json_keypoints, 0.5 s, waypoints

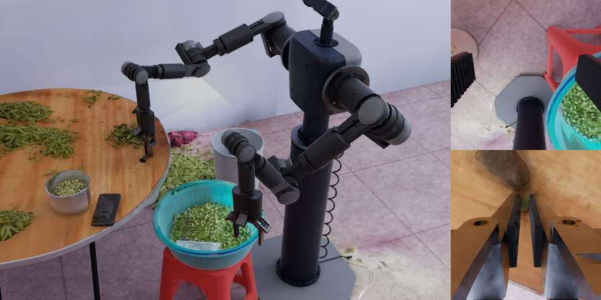R 633 -183 15, 0 0 -100, 31 -95 0, 8. L 453 418 30, -5 2 -100, 66 -75 -5, 75. Camera 919 1472 1157, -29 -77 -56, -94 35 0
{"right": {"points": [633.2, -182.4, 135.5, 628.7, -169.4, 15.5, 637.3, -195.6, 15.5]}, "left": {"points": [458.9, 416.0, 150.0, 484.4, 382.5, 28.0, 421.4, 453.2, 32.3]}}

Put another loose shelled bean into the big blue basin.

{"right": {"points": [608.9, -153.3, 174.6, 605.4, -140.3, 54.7, 614.3, -165.1, 54.6]}, "left": {"points": [458.9, 415.8, 150.1, 484.2, 382.4, 28.1, 421.3, 453.2, 32.5]}}
